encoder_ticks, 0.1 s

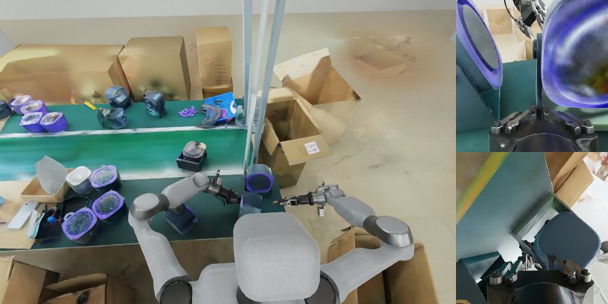R joints -144 -21 77 78 -81 12 74, 438 -221 100, 7 96 -25, -67 23 71, 30. L joints 154 60 -94 -72 -69 -12 55, 479 -66 33, -22 -83 -50, -97 25 1, 7. Camera -80 59 1137, 65 -3 -76, -5 -100 0
407,1809,2927,2939,1123,2186,2888,30,3797,2729,974,1227,1260,1917,2670,7

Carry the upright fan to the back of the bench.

407,1809,2927,2939,1123,2186,2888,30,3774,2721,972,1208,1249,1929,2673,0
